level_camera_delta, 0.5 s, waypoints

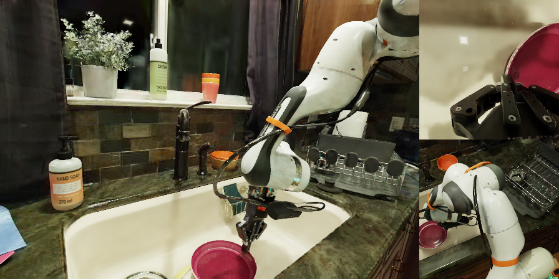R 143 446 557, -19 97 -15, -78 -24 -58, 3. Camera 295, 1 19 98, 100 -7 0

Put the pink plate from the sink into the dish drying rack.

R601349530495532499497
